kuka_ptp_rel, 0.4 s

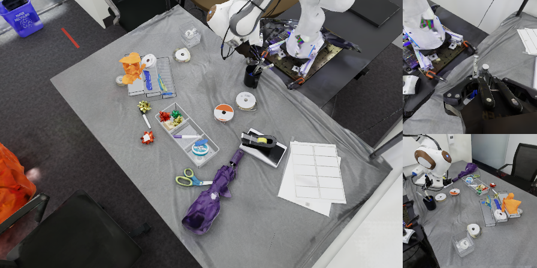R joints 17 9 -37 -137 26 102 12, 327 -27 183, -45 54 -71, 77 64 0, 13. Camera 1107 418 1129, -30 -33 -89, -74 67 0

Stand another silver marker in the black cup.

PTP_REL {A1 -0.08, A2 0.16, A3 0.08, A4 0.02, A5 0.05, A6 0.02, A7 -0.16}
GRIP(26.6)
